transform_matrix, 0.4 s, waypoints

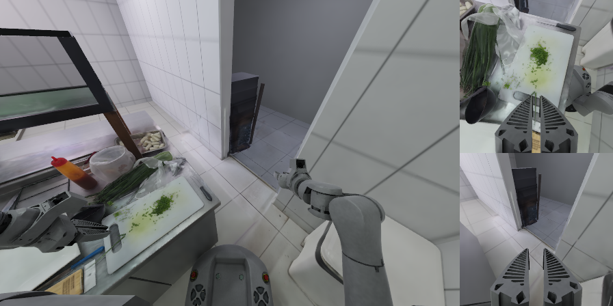R 499 -238 128, 77 -4 -64, -5 -100 0, 37. L 208 472 121, 25 -14 -96, -51 -86 0, 18. Base. Camera 65 27 654, 74 0 -67, 3 -100 2
right matrix: 0.640 -0.049 0.767 0.499 -0.033 -0.999 -0.036 -0.238 0.767 -0.003 -0.641 0.128; gripper: 0.037
left matrix: 0.824 -0.508 0.252 0.208 -0.487 -0.861 -0.144 0.472 0.290 -0.004 -0.957 0.121; gripper: 0.018
base: 0.000 0.000 0.000

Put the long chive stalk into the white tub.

right matrix: 0.641 -0.048 0.766 0.499 -0.033 -0.999 -0.035 -0.238 0.767 -0.003 -0.641 0.128; gripper: 0.039
left matrix: 0.822 -0.528 0.213 0.196 -0.510 -0.849 -0.139 0.476 0.254 0.006 -0.967 0.062
